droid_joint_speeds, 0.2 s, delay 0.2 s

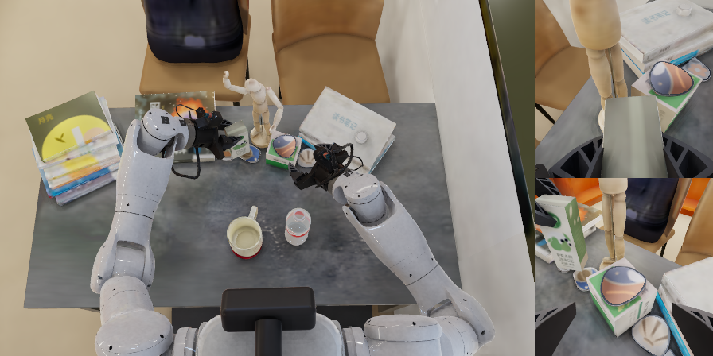R joints 98 51 -118 -108 35 40 3, 482 -93 146, 66 48 -58, 59 -81 0, 80. L joints 54 -68 -68 -65 7 25 -66, 560 90 139, 31 -68 -67, -91 -41 0, 35. Camera 13 -9 1305, 34 1 -94, -1 -100 -2

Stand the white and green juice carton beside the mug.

[0.00, 0.00, 0.00, 0.00, 0.00, 0.00, 0.00, 0.10, 0.17, 0.06, -0.06, -0.25, -0.02, 0.11, 0.07, 1.00]
